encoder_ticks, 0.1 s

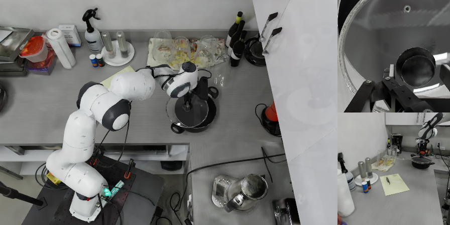R joints -11 32 -16 -103 8 134 -138, 585 -296 156, -1 -4 -100, -96 -29 2, 66. Camera -122 -452 1474, 42 16 -89, 35 -94 0
1920,2407,1861,879,2144,3575,479,66

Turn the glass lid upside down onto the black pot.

1919,2407,1861,881,2146,3572,476,65
